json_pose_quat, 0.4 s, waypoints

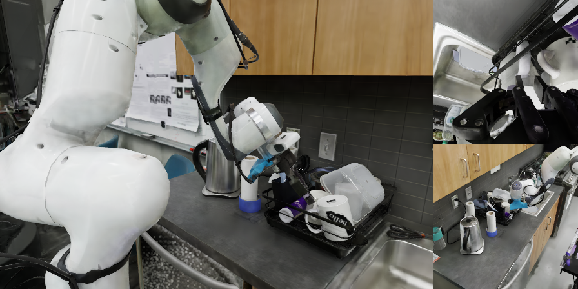R 616 -6 154, 29 -53 -80, 82 57 -8, 24. Camera -99 -395 520, 65 72 -25, 74 -67 -1
{"arm": {"position": [0.616, -0.006, 0.154], "rotation": [0.260, 0.427, 0.847, -0.181], "gripper": 0.024}}

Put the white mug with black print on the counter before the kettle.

{"arm": {"position": [0.620, -0.016, 0.123], "rotation": [0.253, 0.433, 0.848, -0.171]}}
